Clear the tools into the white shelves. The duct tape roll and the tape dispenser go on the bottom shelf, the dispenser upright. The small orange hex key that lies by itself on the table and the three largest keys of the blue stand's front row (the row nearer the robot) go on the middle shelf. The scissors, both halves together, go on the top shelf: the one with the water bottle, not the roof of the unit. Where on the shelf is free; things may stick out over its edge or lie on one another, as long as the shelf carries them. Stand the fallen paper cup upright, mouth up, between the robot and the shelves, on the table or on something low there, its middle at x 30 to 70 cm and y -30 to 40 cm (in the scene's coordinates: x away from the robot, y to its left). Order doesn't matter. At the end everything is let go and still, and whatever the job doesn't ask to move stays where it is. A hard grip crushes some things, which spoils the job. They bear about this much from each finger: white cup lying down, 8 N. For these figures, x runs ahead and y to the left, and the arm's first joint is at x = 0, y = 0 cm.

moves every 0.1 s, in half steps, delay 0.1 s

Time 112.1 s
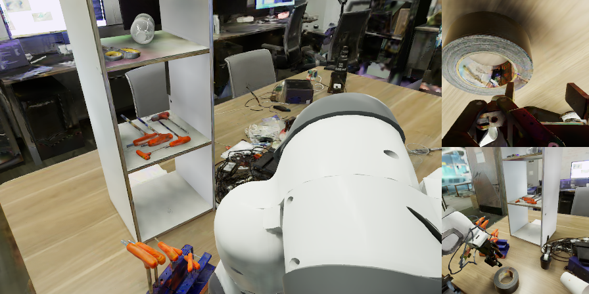C532 R524686390511585551403498524057e528546298

R521510483494504498500
R517508485496504498500
R509506489
R503504492
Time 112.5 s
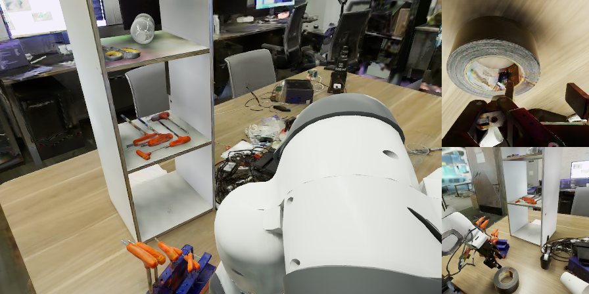C532 R527687388513586550404499527057e528546298

hold
hold
hold
hold
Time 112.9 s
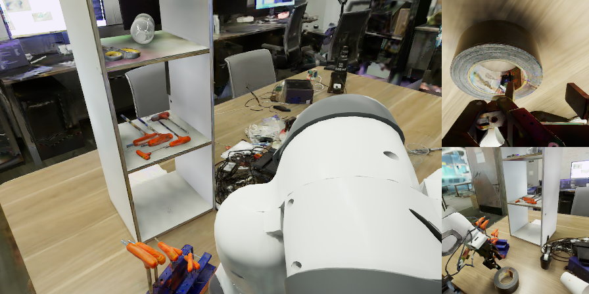C532 R527688387513586549404500527057e528546298

hold
R501514510
R505528518
R506544528
